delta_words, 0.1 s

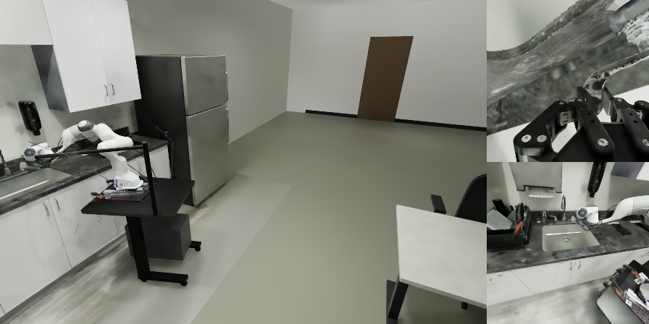R -1835 886 2133, -59 46 67, -81 -34 -48, 29. Camera 972, 0 39 92, 100 0 0

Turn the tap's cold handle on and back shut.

R right 19 up 4 near 18 tipaway 1 cw 5 tipright 2 close 29
